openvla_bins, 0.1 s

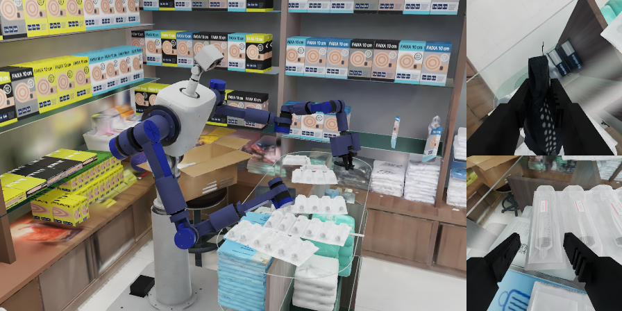R 175 192 1789, 10 35 93, 99 5 -12, 45. L 527 52 2001, 17 98 9, -83 19 -52, 18. Base. Camera 827, 0 -94 -34

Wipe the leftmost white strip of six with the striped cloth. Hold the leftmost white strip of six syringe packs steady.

127 116 116 128 128 128 141 132 121 150 138 143 135 0 128 128 128
